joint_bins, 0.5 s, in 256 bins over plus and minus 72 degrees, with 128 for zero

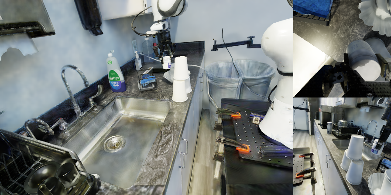R joints 91 -25 -114 -112 -23 116 -141, 504 -269 187, -6 8 -100, -80 -61 0, 48. Camera 277 564 431, 37 -80 -48, -93 -35 -14

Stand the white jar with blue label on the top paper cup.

81 145 173 125 144 116 118 22
